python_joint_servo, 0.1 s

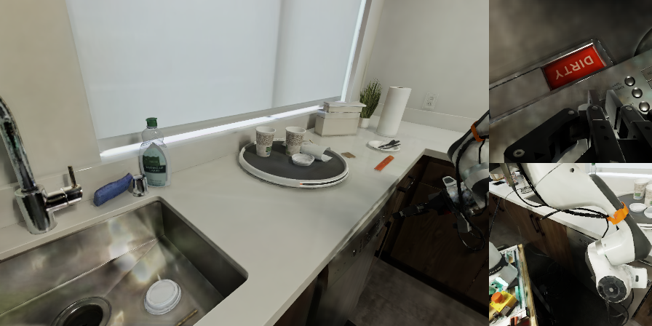R joints -18 40 -18 -113 89 125 -111, 572 -247 -93, 58 45 -68, -22 89 40, 12. Camera 136 566 420, 83 -36 -42, -38 -92 5
arm.servo_j([-0.322, 0.695, -0.322, -1.978, 1.545, 2.182, -1.932])
arm.gripper.move(0.012)

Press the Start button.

arm.servo_j([-0.357, 0.544, -0.381, -2.118, 1.446, 2.100, -1.955])
arm.gripper.move(0.052)
